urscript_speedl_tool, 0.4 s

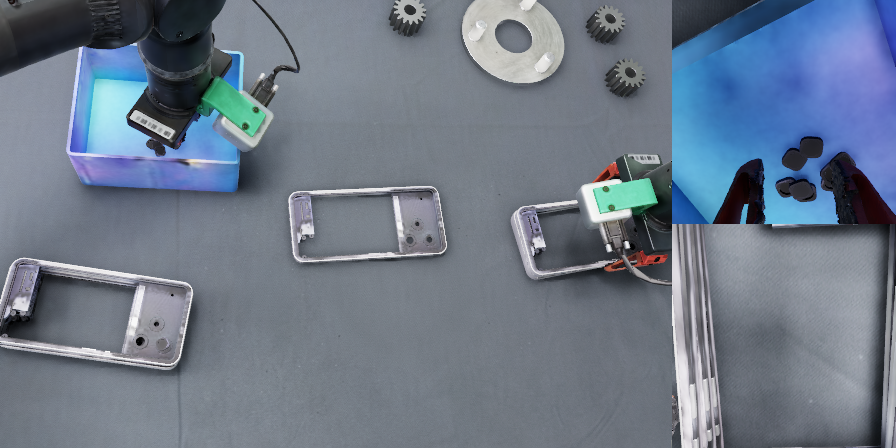R 423 663 249, -19 98 -4, -16 1 99, 80. L -54 650 333, 0 100 1, -44 0 -90, 24. Camera 696, 16 93 33, 99 -17 0

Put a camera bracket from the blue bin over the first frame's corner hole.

speedl(in_tool([0.000, 0.001, 0.001, 0.00, 0.00, 0.00]), a=5) # right
rq_move(72) # right
speedl(in_tool([0.001, -0.001, 0.005, 0.00, 0.00, 0.00]), a=5) # left
rq_move(191) # left
